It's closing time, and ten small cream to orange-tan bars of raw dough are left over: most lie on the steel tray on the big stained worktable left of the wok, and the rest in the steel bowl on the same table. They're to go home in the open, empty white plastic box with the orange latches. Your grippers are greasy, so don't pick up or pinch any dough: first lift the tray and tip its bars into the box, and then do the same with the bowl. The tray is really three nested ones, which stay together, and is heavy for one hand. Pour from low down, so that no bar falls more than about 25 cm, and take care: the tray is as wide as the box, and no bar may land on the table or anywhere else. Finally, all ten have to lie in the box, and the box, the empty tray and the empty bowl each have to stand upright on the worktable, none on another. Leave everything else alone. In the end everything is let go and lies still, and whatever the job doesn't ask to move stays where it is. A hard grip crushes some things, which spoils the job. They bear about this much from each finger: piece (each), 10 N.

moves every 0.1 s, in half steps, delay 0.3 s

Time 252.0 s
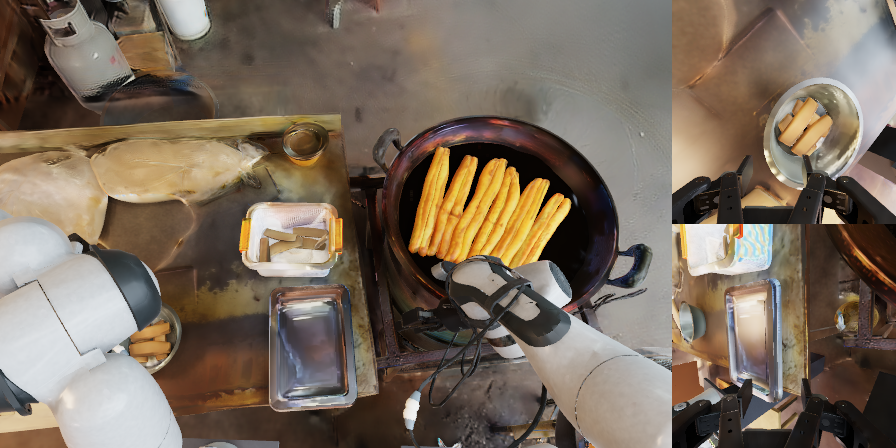C563 R544745313438578496578562506056e581610230 L368758325530593478576463446056e428624284

L503496497
L505496496
L505496496
L505496496
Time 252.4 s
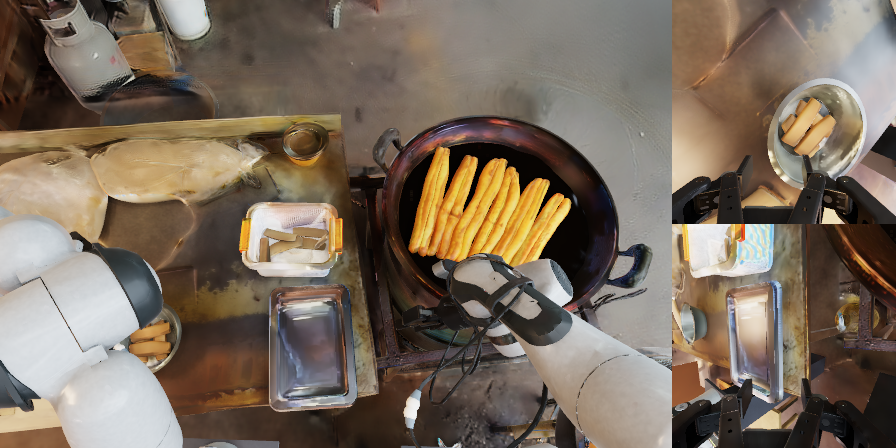C563 R544745313438578496578562506056e581610230 L368758326530593478576463446056e428625285

L503496497
L503496497
L502496499
L502496499
L502496499
L502508501
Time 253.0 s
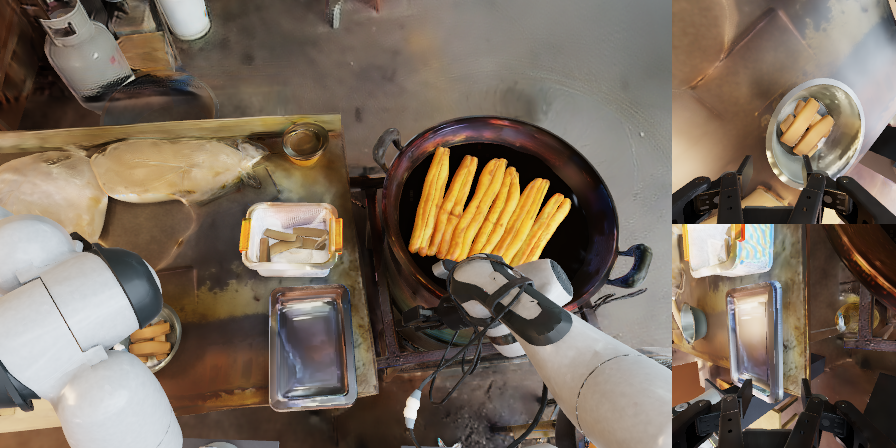C563 R544745313438578496578562506056e581610230 L368758325531593478576462446056e428625285

L504520501
L508540500
L512558497
L512574492
L510582491
L509580489
L507574488
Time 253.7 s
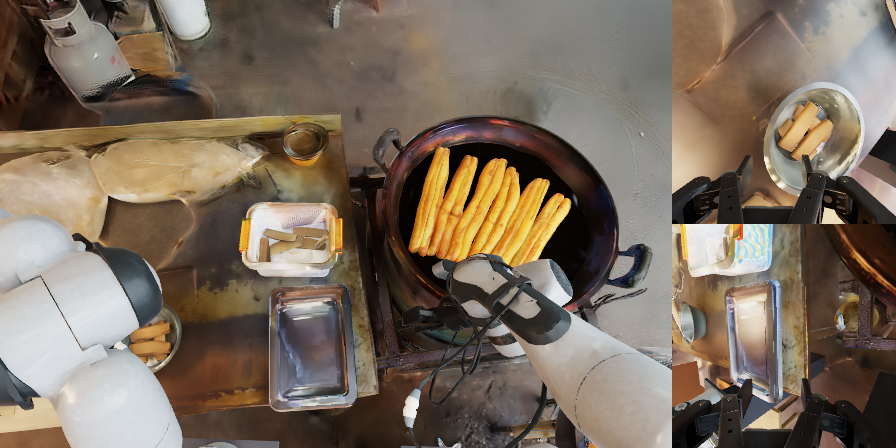C563 R544745313438578496578562505056e580610230 L370762326532592479575461447056e427626286

L505564488
L503556489
L502546491
L502540491
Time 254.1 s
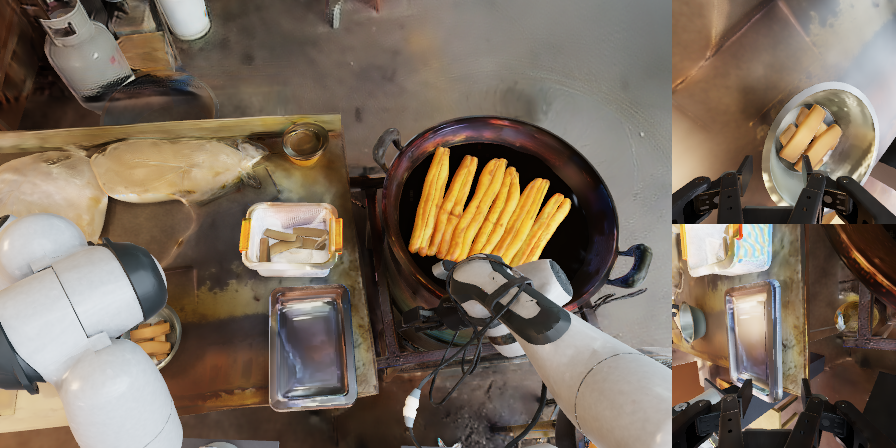C563 R544745313438578496578562505056e580610230 L373771324532592478575461447056e427629290

L500530494
L498524494
L496520495
L494520495
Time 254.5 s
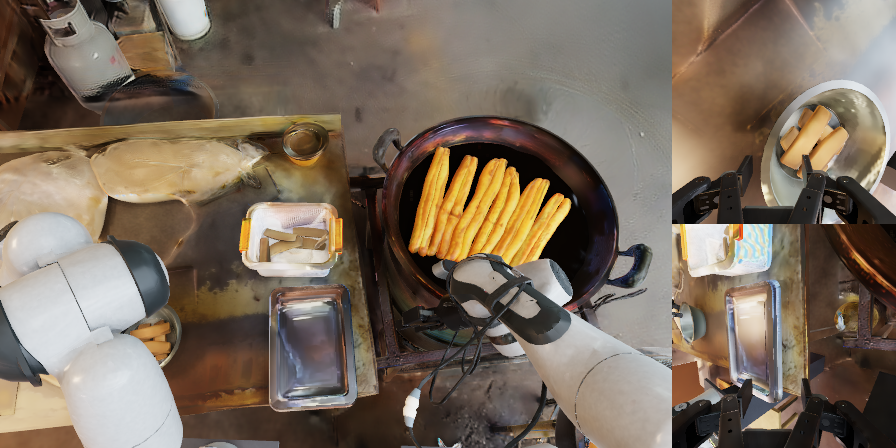C563 R545745313438578496578562505056e580610230 L374774324532592478575461447056e427631291

L494520495
L496518495
L499512496
L499506498
